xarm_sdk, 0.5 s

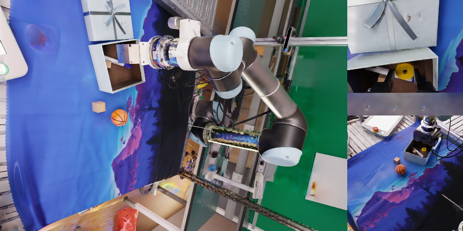R 580 -161 48, -1 0 -100, -96 -27 1, 35. Camera 991 -52 579, -81 11 -58, -59 -17 79
arm.set_servo_cartesian([580.2, -161.0, 47.8, 179.5, 0.2, -74.3])
arm.set_gripper_position(269)

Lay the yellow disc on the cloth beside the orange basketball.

arm.set_servo_cartesian([588.6, -118.8, 159.1, 179.6, 0.0, -74.3])
arm.set_gripper_position(207)
